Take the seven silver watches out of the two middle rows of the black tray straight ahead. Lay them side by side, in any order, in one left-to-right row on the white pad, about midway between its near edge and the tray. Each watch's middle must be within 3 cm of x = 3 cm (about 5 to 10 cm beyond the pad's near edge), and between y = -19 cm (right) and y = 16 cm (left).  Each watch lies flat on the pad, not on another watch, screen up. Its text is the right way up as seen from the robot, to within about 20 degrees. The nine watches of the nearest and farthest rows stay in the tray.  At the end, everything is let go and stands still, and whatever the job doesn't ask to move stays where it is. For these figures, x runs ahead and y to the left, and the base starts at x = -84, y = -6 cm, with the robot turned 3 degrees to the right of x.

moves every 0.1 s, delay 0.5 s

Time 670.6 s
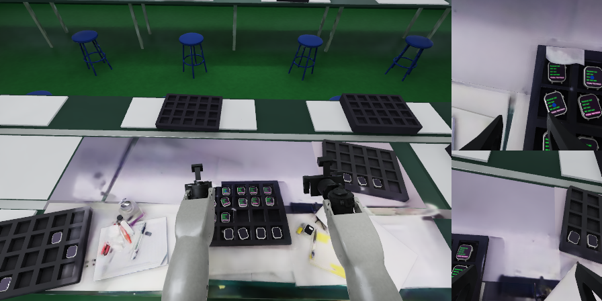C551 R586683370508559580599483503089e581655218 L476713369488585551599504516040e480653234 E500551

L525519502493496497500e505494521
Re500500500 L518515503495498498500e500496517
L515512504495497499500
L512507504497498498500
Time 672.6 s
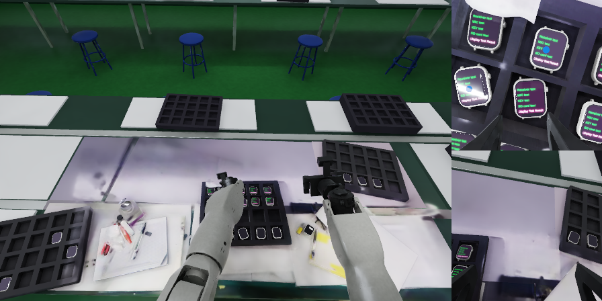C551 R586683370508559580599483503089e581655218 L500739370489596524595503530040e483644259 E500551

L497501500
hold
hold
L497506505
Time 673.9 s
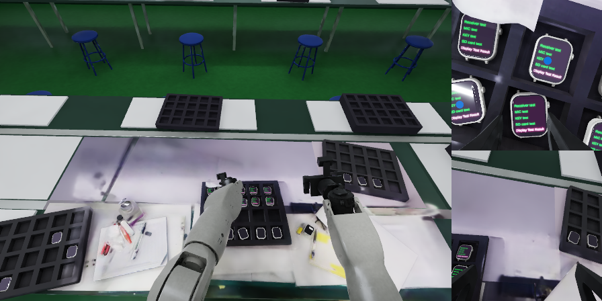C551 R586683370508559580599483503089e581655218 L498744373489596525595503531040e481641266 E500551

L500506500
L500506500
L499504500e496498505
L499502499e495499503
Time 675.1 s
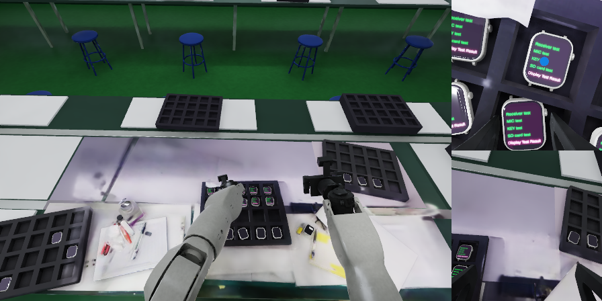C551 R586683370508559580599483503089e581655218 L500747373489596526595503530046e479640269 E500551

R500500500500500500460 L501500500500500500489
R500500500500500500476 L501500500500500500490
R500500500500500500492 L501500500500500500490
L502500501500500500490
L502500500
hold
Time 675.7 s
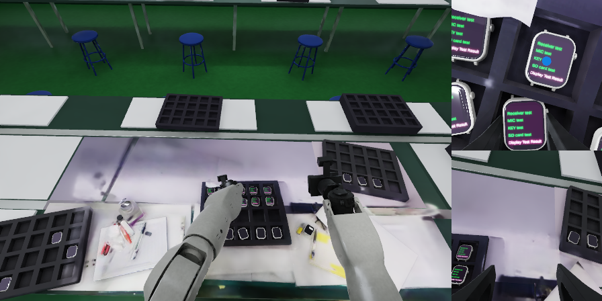C551 R586683370508559580599483503036e581655218 L499747373489596525595503530037e479640269 E500551

hold
hold
L501499500
R491507501498500500500 L500493500
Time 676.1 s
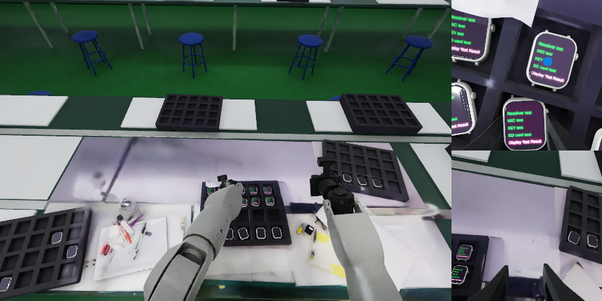C551 R586683370508559580599483503031e580655218 L499747373489596525595503530037e479640269 E500551

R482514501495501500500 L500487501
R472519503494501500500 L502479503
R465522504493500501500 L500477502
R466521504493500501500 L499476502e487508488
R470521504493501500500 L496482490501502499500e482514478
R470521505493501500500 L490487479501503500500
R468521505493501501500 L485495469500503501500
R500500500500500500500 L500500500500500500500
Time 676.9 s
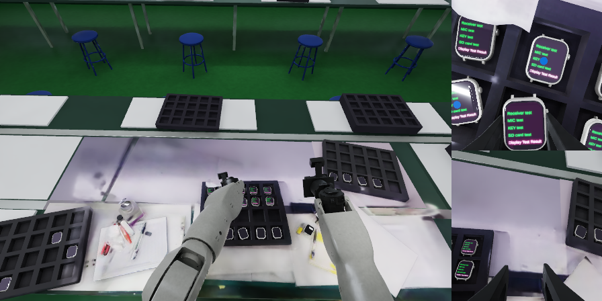C551 R577690370508565575599484504031e576656221 L499740374488596525595504530028e477642265 E500551

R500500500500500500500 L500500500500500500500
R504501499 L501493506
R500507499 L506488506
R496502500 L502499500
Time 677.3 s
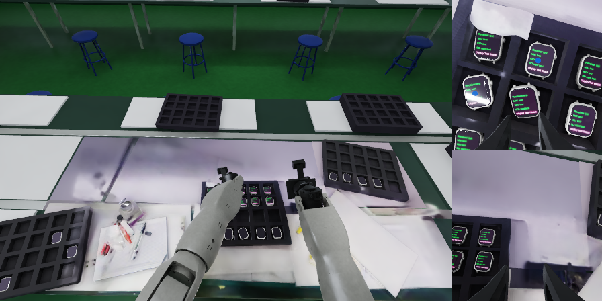C551 R566699371509573568599484504031e569656225 L498732370490596528596502528025e472646259 E500551

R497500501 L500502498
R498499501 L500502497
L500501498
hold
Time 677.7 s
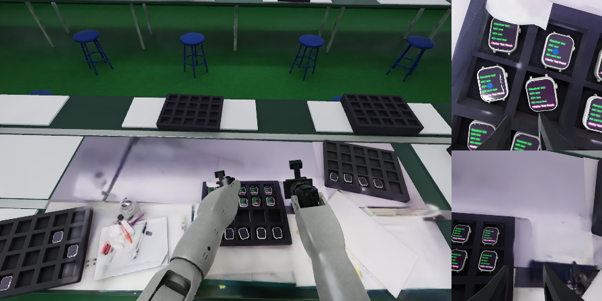C551 R567700370510573567599484504031e568656225 L496731370489595528596502529025e471648256 E500551

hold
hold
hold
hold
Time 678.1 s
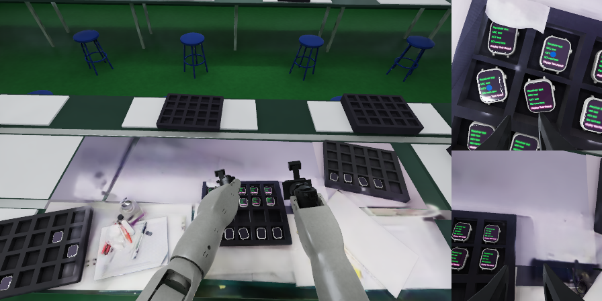C551 R567700370510573567599484504031e567656226 L496732370489596528596503528025e471647256 E500551

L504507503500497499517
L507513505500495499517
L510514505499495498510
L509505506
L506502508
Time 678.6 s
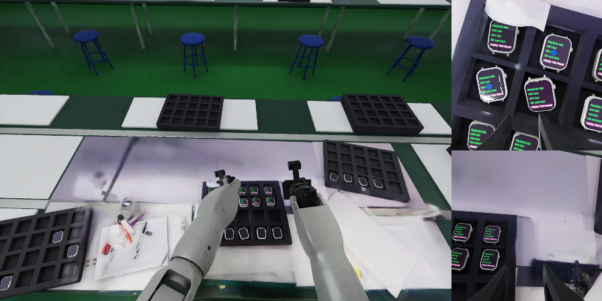C551 R567700371510573567599484504031e567656226 L496732370489596527596503528025e472647257 E500551

L504503507501498499500
L504506504500497500500
L505506503
L507506504500498499500
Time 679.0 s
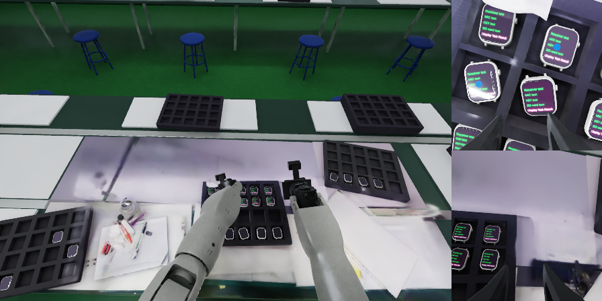C551 R567700371510573567599484504031e567656226 L498738369489596525594502533041e474646259 E500551

L506505505
L504502505500498499500e500495510
L503499504e497497506
L500498504
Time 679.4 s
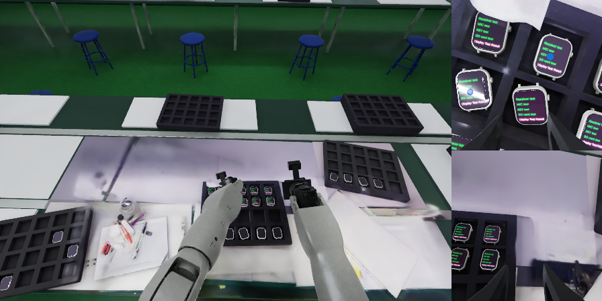C551 R566700371510573567599484504031e567656226 L500741371489596525593501536041e476644263 E500551

L497499503
L497500501
L497500501
L498500501
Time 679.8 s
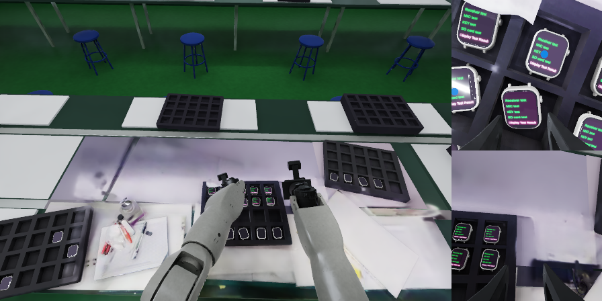C551 R566700371510573567599484504031e567656226 L503742372491597524593499537041e478642265 E500551

hold
hold
hold
L495501503
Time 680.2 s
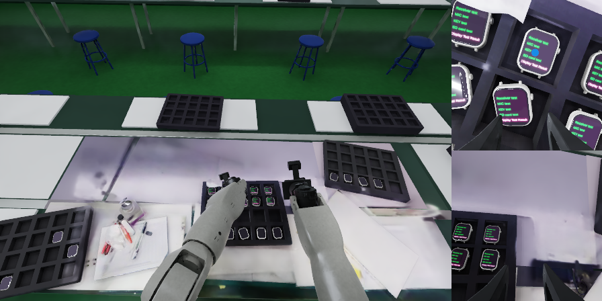C551 R566700371510573567599484504031e567656226 L503741372491597525593499537041e477642266 E500551

L491503505501501500500
L491503504
L494505502
L499508500
L502506499
L502503500500500501510
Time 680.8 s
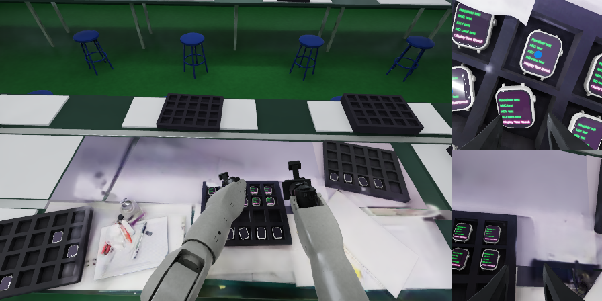C551 R566700371510573567599484504031e567656226 L502742373491596525593499537041e477642266 E500551

L501503499500500501510
L500505498500500501506
L501504498
L501505498499501500495e497498504
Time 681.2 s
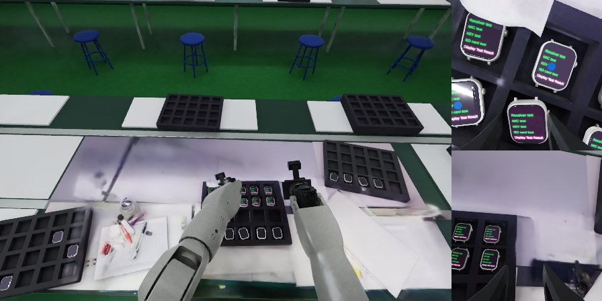C551 R566700371510573567599484504031e567656226 L499744374491596526593499537041e476641268 E500551

L501505498499501500495e496498505
L498507498
L496505501
L499503501
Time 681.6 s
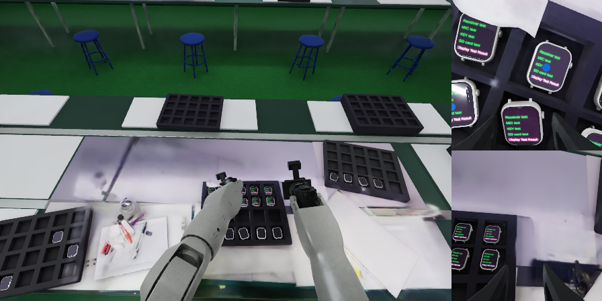C551 R566700371510573567599484504031e567656226 L500744374491596526593499537049e477640269 E500551

hold
hold
hold
hold
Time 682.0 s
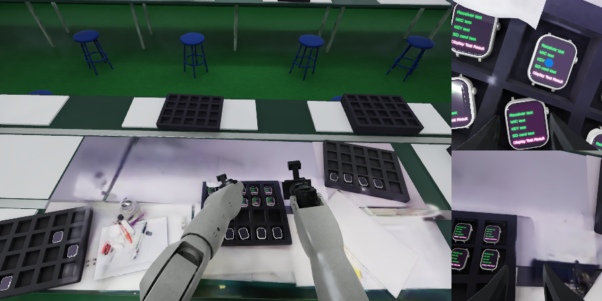C551 R566700371510573567599484504031e567656226 L500747374491596526593499536045e476640270 E500551

L500502499499499502482
L500502499499498504482
L499501499499498504489
L500499500500500501489
L503492502500500499489
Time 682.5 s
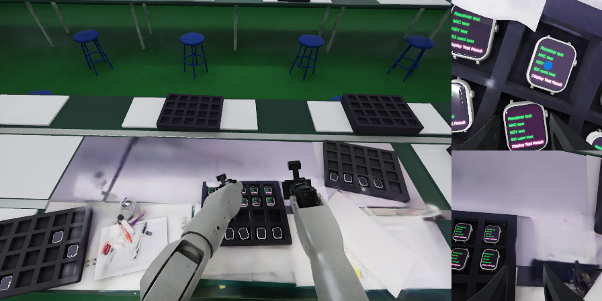C551 R566700371510573567599484504031e567656226 L500747374491596526593499537042e477639271 E500551

L502487501
L502475502
L502467503
R492506500498500500500e501500504 L497472489501502499490
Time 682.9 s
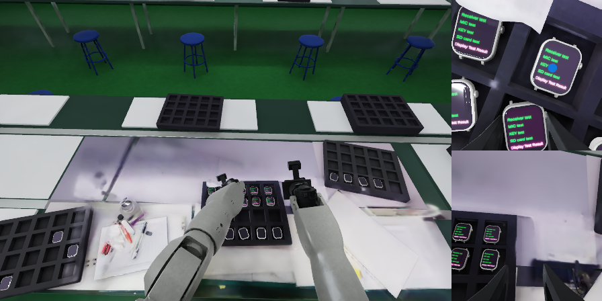C551 R566700371510573567599484504031e567656226 L499747374486596524592503539038e478639271 E500551

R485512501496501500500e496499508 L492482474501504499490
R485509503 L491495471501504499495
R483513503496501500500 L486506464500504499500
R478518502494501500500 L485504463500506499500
